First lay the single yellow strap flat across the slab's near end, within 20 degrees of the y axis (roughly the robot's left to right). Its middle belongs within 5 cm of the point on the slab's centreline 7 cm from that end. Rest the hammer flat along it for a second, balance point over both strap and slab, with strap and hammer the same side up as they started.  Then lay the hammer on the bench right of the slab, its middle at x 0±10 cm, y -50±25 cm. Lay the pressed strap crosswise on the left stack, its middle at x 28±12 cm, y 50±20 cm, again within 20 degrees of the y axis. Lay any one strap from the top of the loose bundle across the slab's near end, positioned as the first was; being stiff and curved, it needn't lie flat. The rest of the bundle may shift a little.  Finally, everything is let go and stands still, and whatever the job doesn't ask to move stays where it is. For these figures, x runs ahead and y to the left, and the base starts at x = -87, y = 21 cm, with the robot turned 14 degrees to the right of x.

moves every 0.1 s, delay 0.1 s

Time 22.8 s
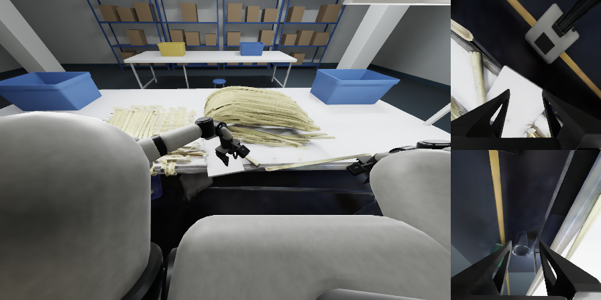C545 R657628333509600500484501599049e622534262 L507619351519597482429501429059e433555296

B518495500
B518495500
B518495500
B518495500
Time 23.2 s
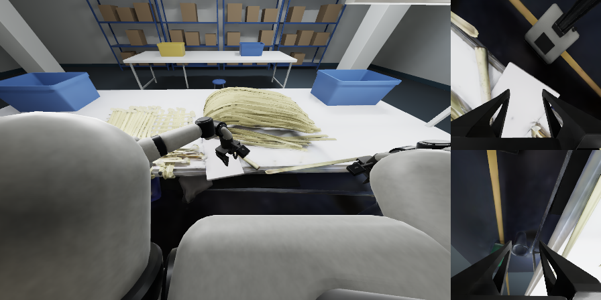C545 R657628333509600500484501599049e622534262 L507619351519597482429501429059e433555296

B518495500
B518494500
B518494500
B518494500
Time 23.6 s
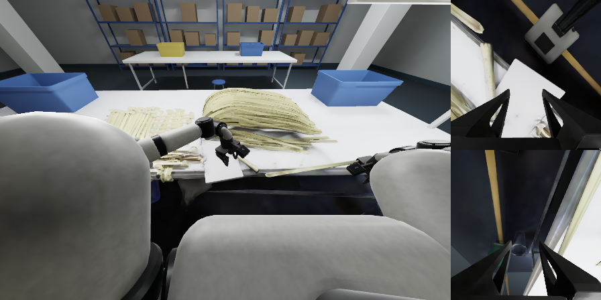C545 R657628333509600500484501599049e622534262 L507619351519597482429501429059e433555296

B518495500
B518495500
B518495500
B518495500
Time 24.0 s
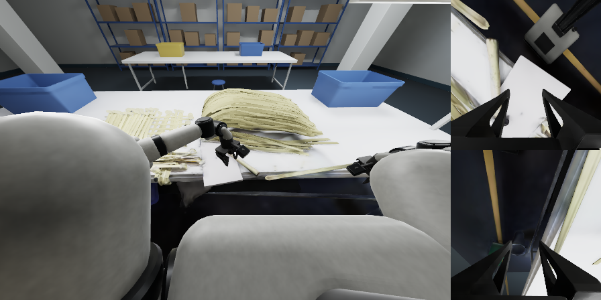C545 R657628333509600500484501599049e622534262 L507619351519597482429501429059e433555296

B518495500
B519495500
B519495500
B519495500
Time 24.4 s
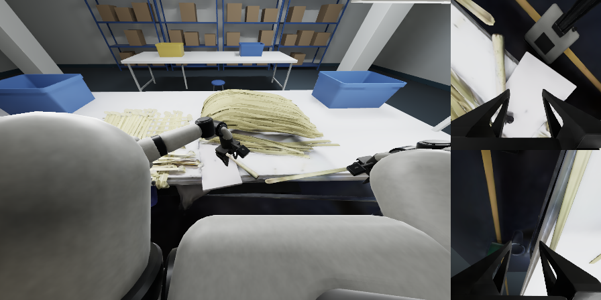C545 R657628333509600500484501599049e622534262 L507619351519597482429501429059e433555296

B518494500
B518494500
B518494500
B518495500
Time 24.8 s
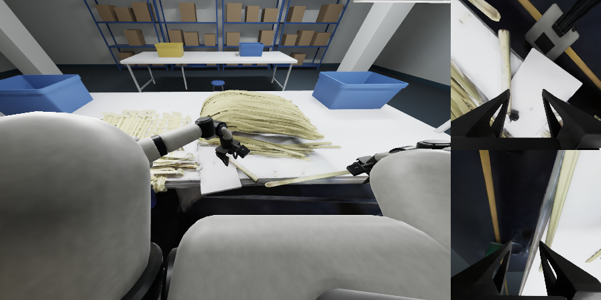C545 R657628333509600500484501599049e622534262 L507619351519597482429501429059e433555296

B518495500
B518495500
B518495500
B518495500
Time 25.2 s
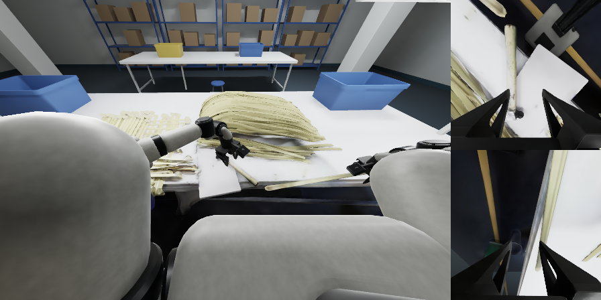C545 R657628333509600500484501599049e622534262 L507619351519597482429501429059e433555296

B518495500
B518495500
B518495500
B518494500
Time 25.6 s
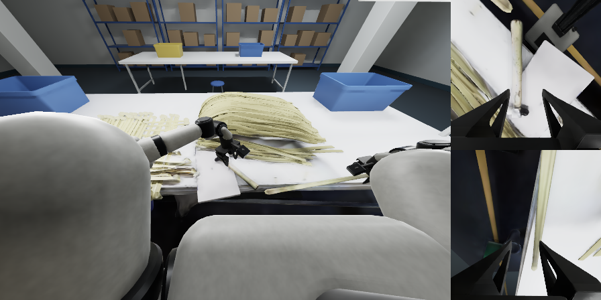C545 R657628333509600500484501599049e622534262 L507619351519597482429501429059e433555296

B518494500
B518494500
B518495500
B514496500
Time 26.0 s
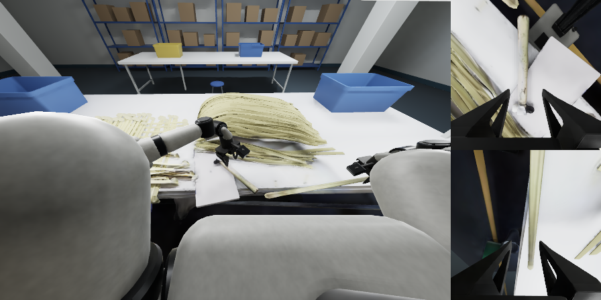C545 R657628333509600500484501599049e622534262 L507619351519597482429501429059e433555296

B509497500
hold
hold
hold
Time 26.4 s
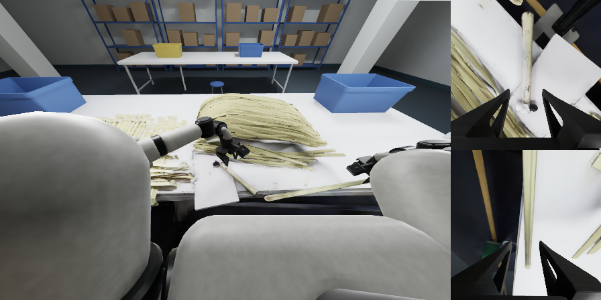C545 R657628333509600500484501599049e622534262 L507619351519597482429501429059e433555296

hold
R502509503501500500489 L495508505
R505518505501500500489 L490518509
R504528504500499500494 L486528513
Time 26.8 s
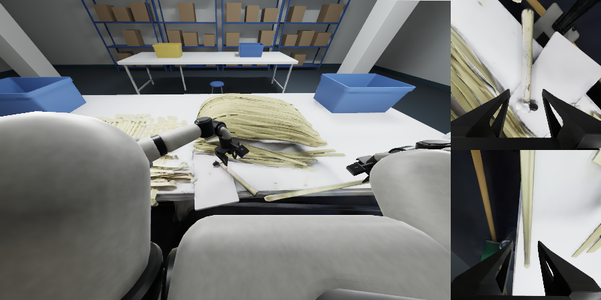C545 R658629334510600502485500599041e622537263 L505621353518597482430501429059e433556297

R503533504 L486534512e510506505
R500529503 L491531509e510503506
R497524500 L495523505
R496515500 L502516503
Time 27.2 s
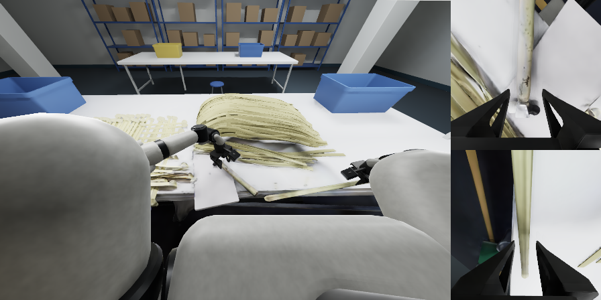C545 R660641336510599502483500599038e620549265 L499634358518597482430500428059e436559298

R499509500 L504518499
R500506500 L502514498
R500506500 L501506498
R499503500 L502500500500501500460
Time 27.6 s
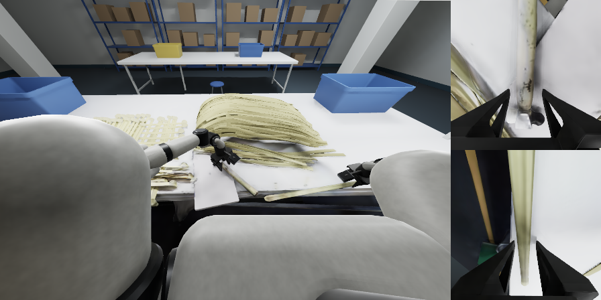C545 R660645336510600502484500599038e619553266 L500639358519597482430500429059e438561298

L502500500500500500460
L501500500500500500460
L500500500500500501470
L500500500500500501470
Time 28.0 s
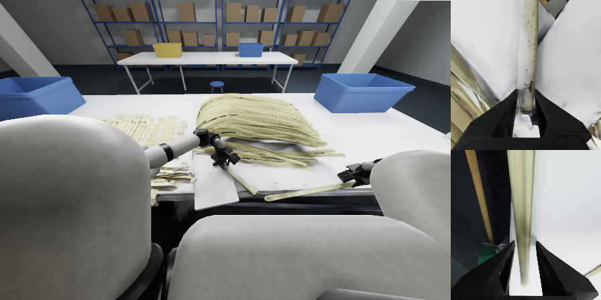C545 R660645336510600502483500599038e619554267 L500639358519597482430500429030e438561298

L500500499500501500470
R500500499500500500462 L500489500
R500500500500500500462 L500479500
R500489500500500500473 L501463500
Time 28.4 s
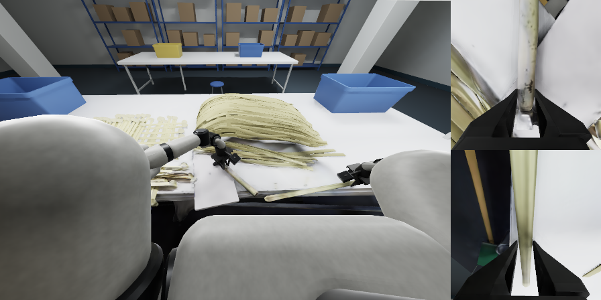C545 R660645336510600502483500599028e619553266 L501638358519596482429500429030e438560298

R499480499500499500473 L499452504e490468502
R502472500500499499473 L497458505e492468503
R507470501 L497466505
R505480501 L498482501
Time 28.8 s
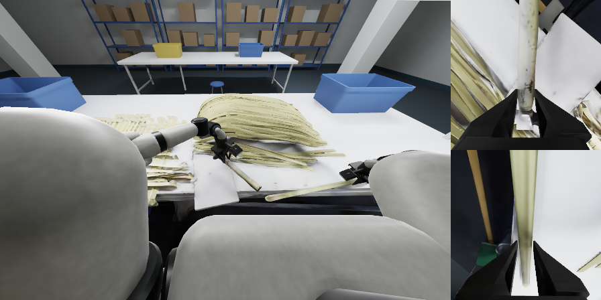C545 R659639336509600502482500598028e621549265 L501624358519596482429501430030e435552299

R503490501 L498492500
R501496500 L498497499
R501497500 L499497499
R502496501 L499497499
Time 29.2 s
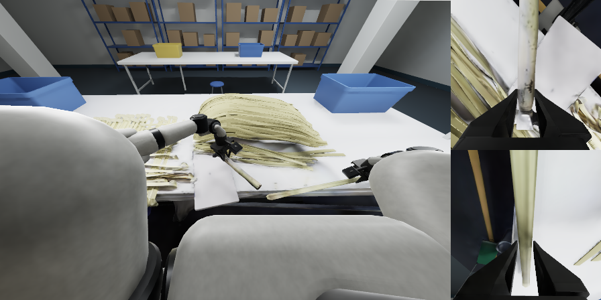C545 R659636336509600502482500598028e621546265 L501621358519597482429501430030e434550299

R502496501 L500496500
R502497500 L499496500
R501497500 L500497501
R500498501 L500497501
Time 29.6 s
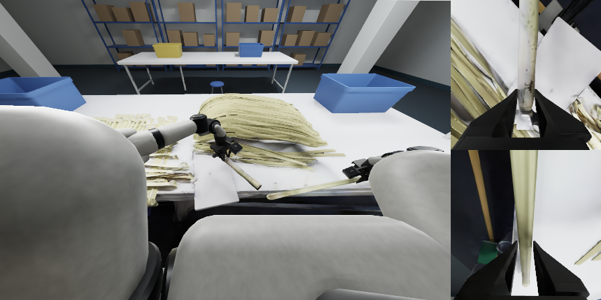C545 R660636336510599502482500598028e621545264 L501621358519597482429500429030e434550299

L500498501
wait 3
R488499502 L495498500500495500490
R476498504 L489498500500491500490
R457498507 L480499500500485500490
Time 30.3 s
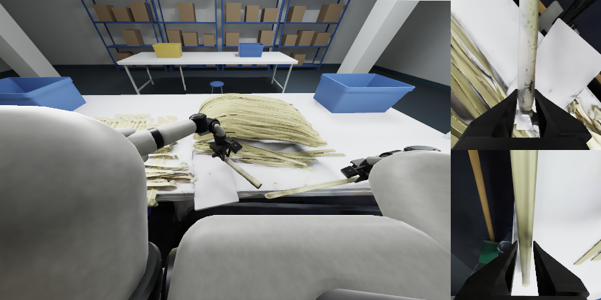C545 R656636336510599501483501598028e621544264 L500620358519596482432500426030e433549298

R448497508500499500490 L474501500500480499490
R440495510 L471502499500478499490
R441494510501498500490 L470503498500477499490
R440495509 L471503497500477499490
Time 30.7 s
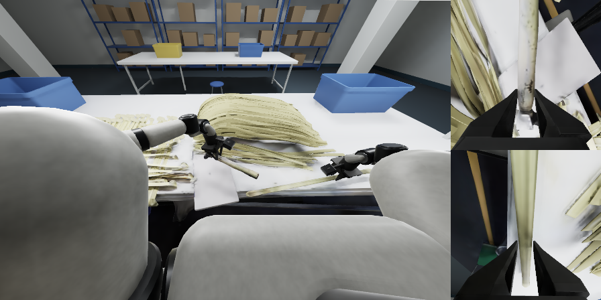C545 R634636340510600502481500598028e622539263 L490619358524596488456500410030e426546292

R439497507 L471502498500478499490
R437498506500498500490 L470501499501478499490
R434499505500497501490 L470501500501477499490
R434498503501497501490 L470502498500478499490
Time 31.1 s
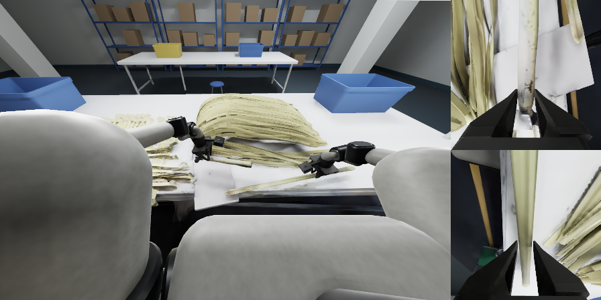C545 R609635342510599501480501598028e621541264 L478619358529596496487500401030e420543286

R434498502 L471503499500479500490
R433498500500498501490 L478502499500484500490
R432498499500498502490 L485502499500489500490
R432497498501497502490 L493501499501494500490
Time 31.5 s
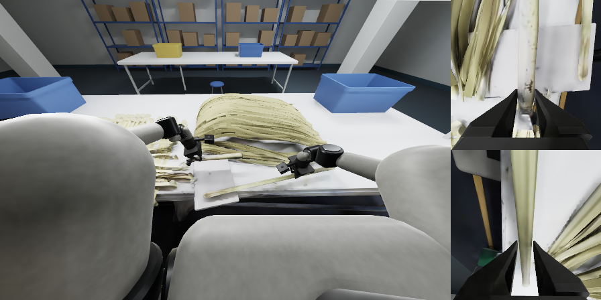C545 R584635342511599501478502598028e618551267 L469619358530595503513499401030e417541282

R432496497501497502490 L497502500
R432495495501498502490e478519524
R432494495502498502490e475512529
R436492499503498501490
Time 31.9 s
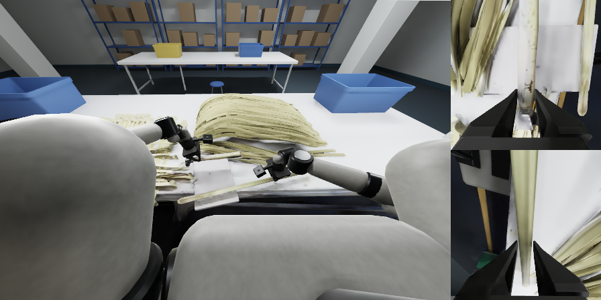C545 R557635337509600500475503597028e610562275 L468620357530595504517499401030e416540281

R437493500
R436495496501498501490e463506536
R436497494500497501490e460499538
R452497502502498500490
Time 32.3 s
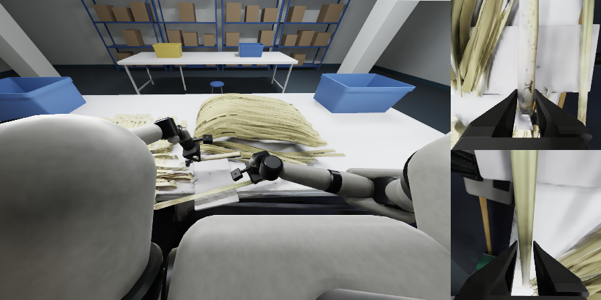C545 R529635333510600500473503596028e596568287 L467620357530595505517500401030e416541281

R462500502
R480510500
R492517499e491496507
R498514500e495491507
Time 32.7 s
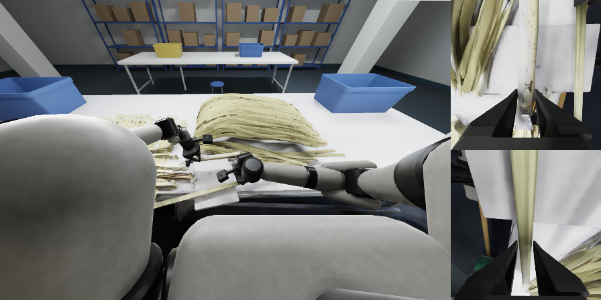C545 R520637334509600502472501596028e588569294 L467620357530595505517500401030e416541281

R500505503
R498499506
R499500504
R499500503501500501523
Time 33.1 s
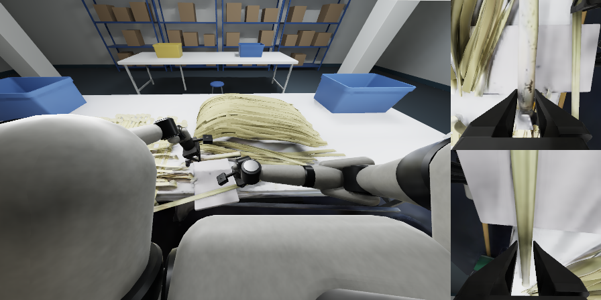C545 R520640333510599501472502596028e587567295 L467620357530595505517500401030e416541281

R499499503501500501523
R499499502501500500520
hold
hold
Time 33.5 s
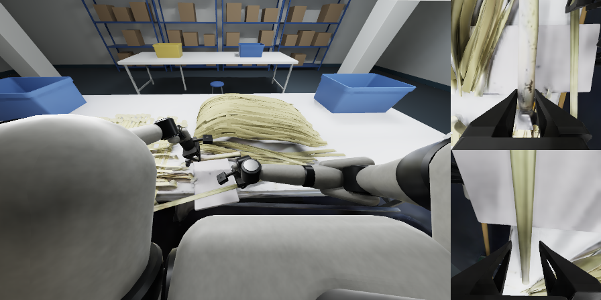C545 R520640334510600502472501596049e587567295 L467620357530595505517500401030e416541281

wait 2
R500489500
R500478500
R510467506500500504500e517470502
R524465511498501507500e531467493
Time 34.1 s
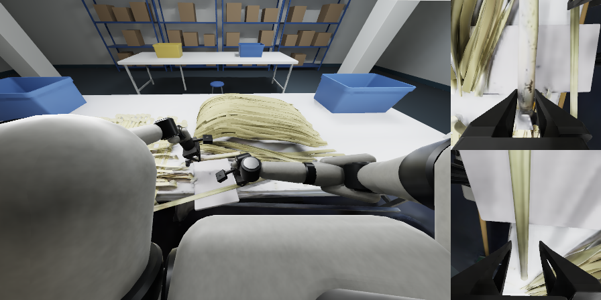C545 R519635334508600502472500596049e589565295 L467620357530595505517500401030e416541281

R543475522498503510500 L505502493
R550487524498503513500 L510505486500498500490
R556499515494503513500 L518512474499496500490
R554500512493503514500 L523517466498495500490
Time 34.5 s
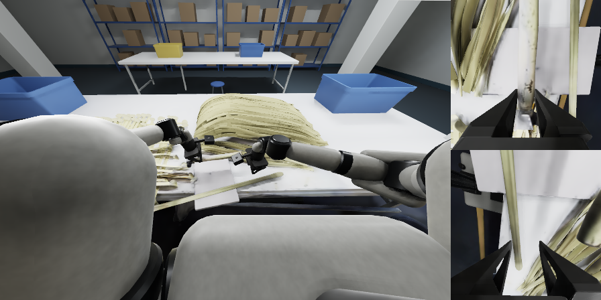C545 R534625344490600500475498597049e603557288 L470620355529595508519503402030e416541280

R549496515495502514500 L526519461498496499490
R548497516496503512500 L524517464499496499490
R537500510496502509500 L517513473499496500490
R526500507497501506500 L512509480498497500490
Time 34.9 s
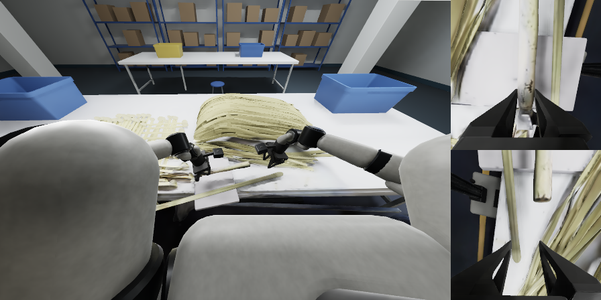C545 R552623352471595495479499598049e612554278 L480628341529595509526501403030e415545278

R512499502498500503500 L507504489
R505500499 L504501494
R501500497 L501500497
R501500498 L501500498
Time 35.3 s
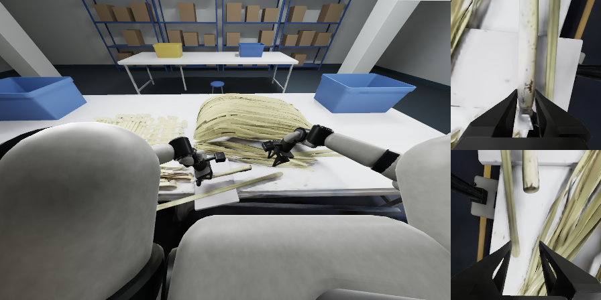C545 R557623353467594494480499598049e613554277 L481629338528595508528500404030e415546277

R501499498 L502500498
R501499498 L501500498
R502500498 L501500498
R501499499
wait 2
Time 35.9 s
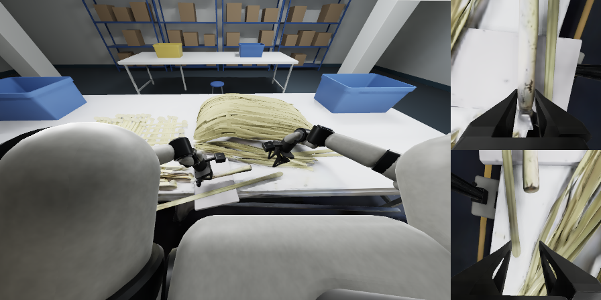C545 R557623353467594493479500598049e614553277 L481629337529596508528500404030e415547277

hold
L506500488
L511501476
L514504467500499500490
L510509465
L505514478
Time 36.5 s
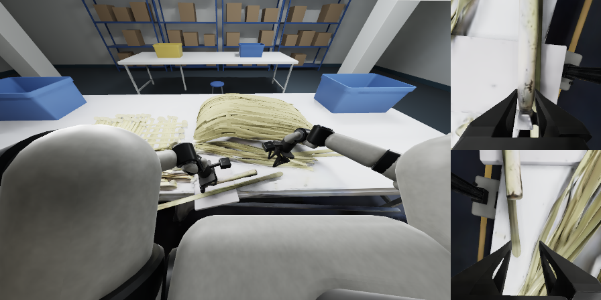C545 R557623353467594493479500598049e614553277 L487630328529595509528501404030e415548276

L501517491e502501502
L498513500e503496504
L500504505
L503497508503500498490
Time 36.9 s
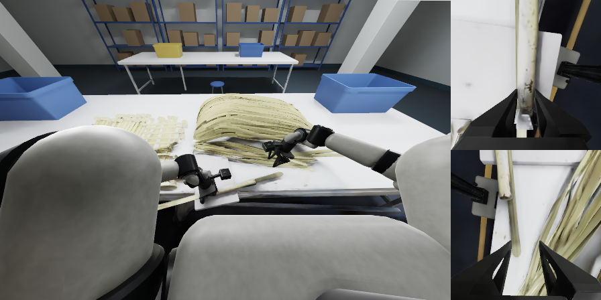C545 R557623353467594493479500598049e614553277 L487637322527596507530499404030e415549275

L501497506
L499498504501499500525
L499499502500500500525
L498499503501500500522
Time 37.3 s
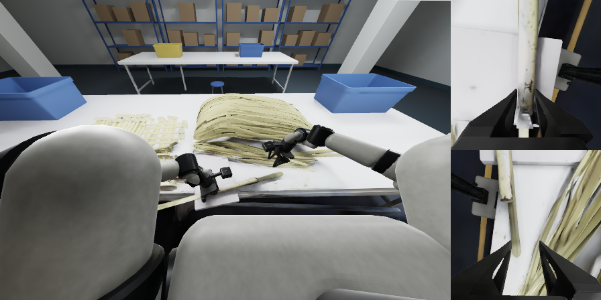C545 R557623353467594493479500598049e614553277 L488636323529595509530500404041e415549275

L498499502500500500505
hold
hold
hold
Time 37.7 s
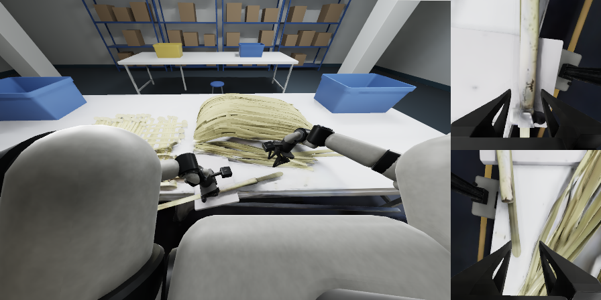C545 R557623353467594493479500598049e614553277 L488636324529595509530500404054e415549275

L500486499
L500473500
L482465502501500500495
L461466502500499501495
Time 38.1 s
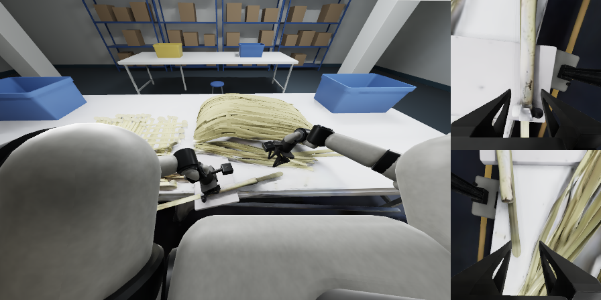C545 R557623353467594493479500598049e613554277 L488629324531595509528500404053e414544274

R488500495500500500506 L441478501500499501500e490438468
R476500489500499500506 L433487502e495444466
R457501481 L427492502500498501500
R444500478501498500500 L429491504
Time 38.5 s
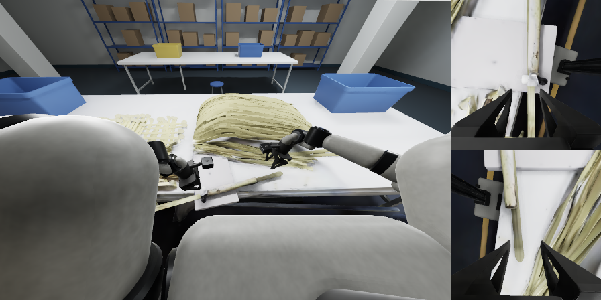C545 R551623349467594491479502598054e613555278 L468621324533594509528499404050e411525263

R436498477501497501500 L432492501
R436497478502497501500 L434493500500499501500
R436497478502497501500 L449495500
R435496477502497502500 L462498498499500500500
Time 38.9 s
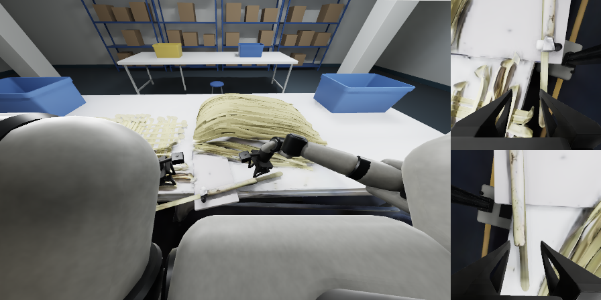C545 R528625338468594489475503597054e606561282 L442617327533594511529501404050e411515254

R437495479502498502500 L484501496
R438495479502498501500 L495501497
R451495485502498501500 L500502497
R465496491 L501502497
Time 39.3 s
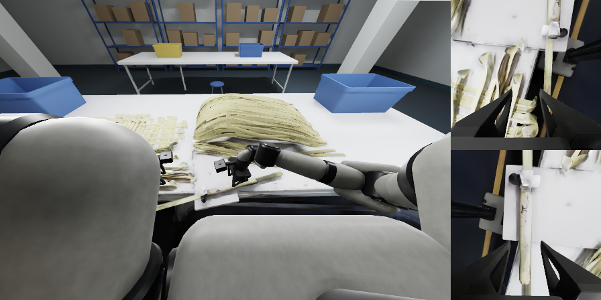C545 R504625327467594487471503596054e595568290 L435617327533594511529501404050e412513253

R485498500 L501502497
R495499502 L500502497
R500500503 L500501498
R500500502
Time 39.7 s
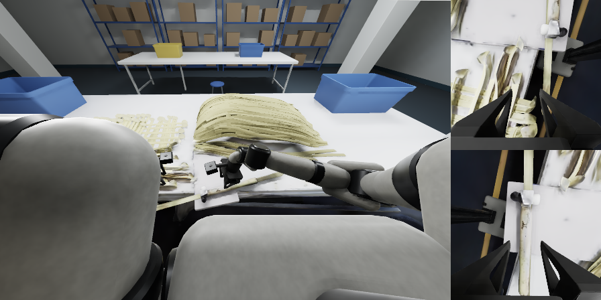C545 R497624326467593488471502596054e590570292 L435617327533594510529500404050e412513253

R500500502
hold
hold
hold
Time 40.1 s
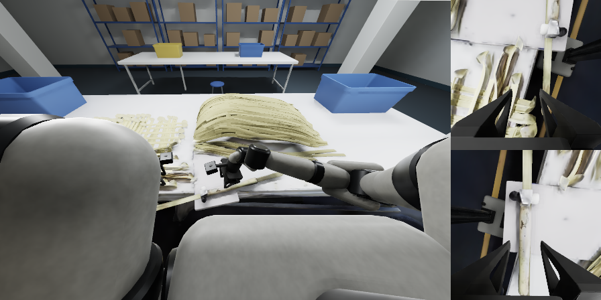C545 R498624326467594489471501596054e590570292 L435618326533594510529500404050e412513253

hold
R497510499
R494521497500499500500
R493526494
R493524494
R495520498
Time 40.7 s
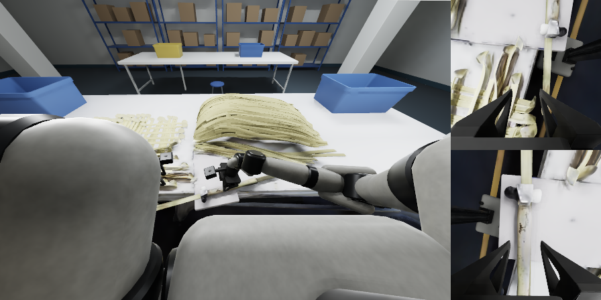C545 R496634326468594490472501596054e588574291 L435618326533594510529500404050e412513253

R497519498
R498511497
R498503497
R497499498500498501460
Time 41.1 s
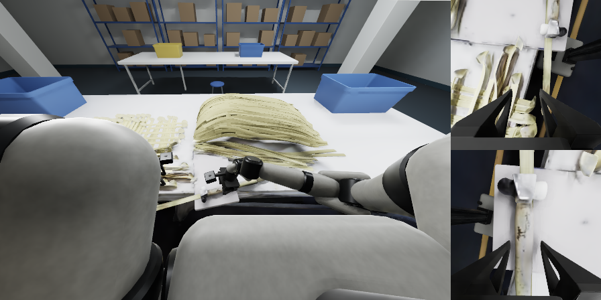C545 R496639326468594489472502596054e587577290 L435618326533594510529500404050e412513253

R498498499500499501460
R498498499500499500461
R499498500500499500471
R499499500500499500471
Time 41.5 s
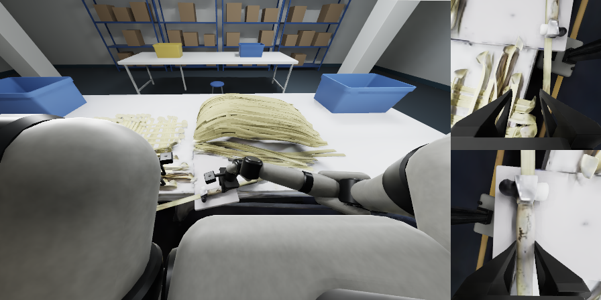C545 R496639326468594489471501596030e587577290 L435618326533594510529500404050e412513253

R499499500500500500471
R499488500
R500477500
R499469500
R500469502
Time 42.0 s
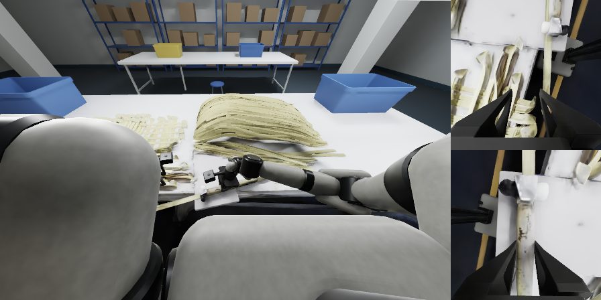C545 R495634325468594490470500596030e587575291 L435618326533594510529500404050e412513253

R501482501
R502492501
R502497500
R502497500
